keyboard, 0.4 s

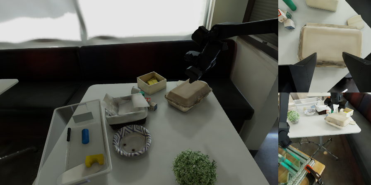R 235 379 652, -26 94 24, 68 0 73, 54. Camera 523, -4 56 83, 100 7 0

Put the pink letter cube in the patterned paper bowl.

> a19 r18 s2 i1 q7 j1 x3
